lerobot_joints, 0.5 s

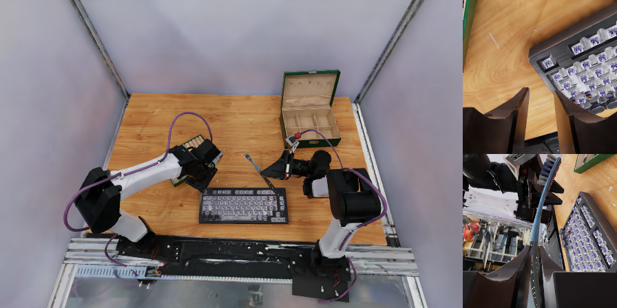R joints 8 104 32 77 -77 75, 266 -91 150, 7 100 2, 32 -1 -95, 9. L joints -40 85 58 -49 -5 -16, 211 136 78, 23 -9 -97, -39 -92 -1, 27. Camera -146 -47 954, 50 9 -86, 13 -99 -3
{"right_j1.pos": 8.4, "right_j2.pos": 104.3, "right_j3.pos": 31.8, "right_j4.pos": 76.9, "right_j5.pos": -77.5, "right_j6.pos": 74.9, "right_grip.pos": 10, "left_j1.pos": -40.4, "left_j2.pos": 84.7, "left_j3.pos": 58.2, "left_j4.pos": -49.0, "left_j5.pos": -4.8, "left_j6.pos": -16.0, "left_grip.pos": 31}

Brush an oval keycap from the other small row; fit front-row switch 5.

{"right_j1.pos": 8.8, "right_j2.pos": 104.3, "right_j3.pos": 31.8, "right_j4.pos": 76.9, "right_j5.pos": -77.8, "right_j6.pos": 74.9, "right_grip.pos": 0, "left_j1.pos": -31.0, "left_j2.pos": 90.3, "left_j3.pos": 64.0, "left_j4.pos": -51.2, "left_j5.pos": -9.7, "left_j6.pos": -34.8, "left_grip.pos": 32}
